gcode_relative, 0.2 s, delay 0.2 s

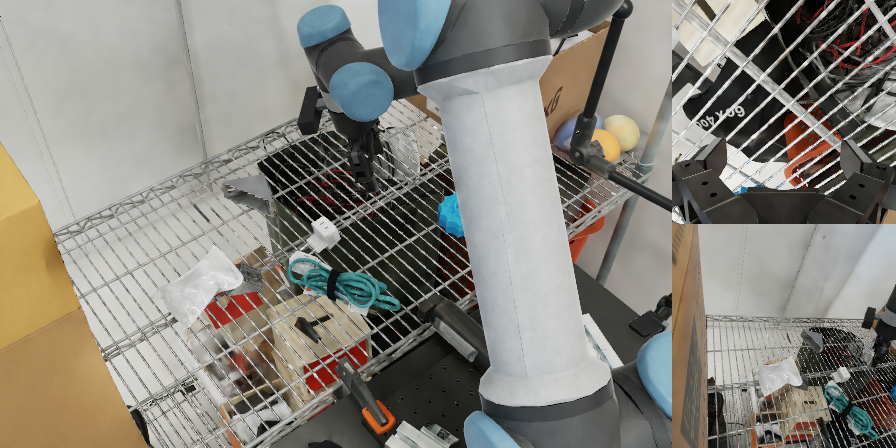R 612 -168 72, -19 -23 -96, 67 -74 5, 85. Camera -61 483 897, 53 -45 -72, -65 -76 0

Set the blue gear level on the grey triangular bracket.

G91 G1 X-33.6 Y-15.1 Z1.0 A-0.9 B2.1 C1.7 S84.6
